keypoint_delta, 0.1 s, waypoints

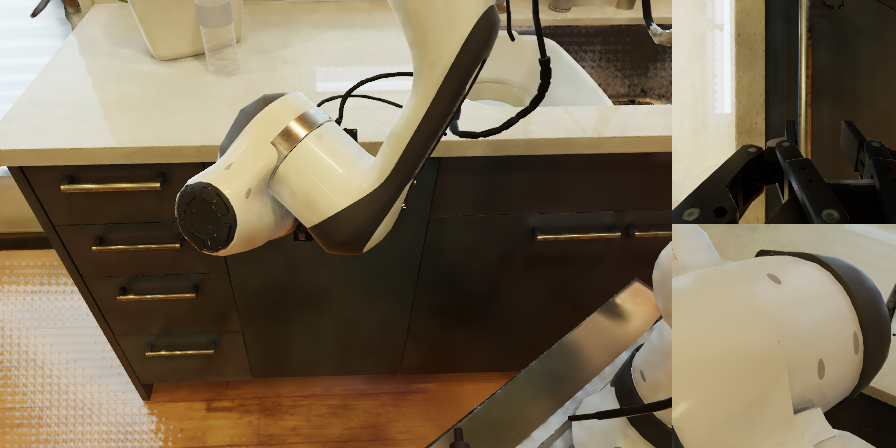R -24 505 597, 29 56 78, 2 81 -58, 39. Camera 479, 0 70 72, 100 0 0

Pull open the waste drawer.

R500522537498505497499498502
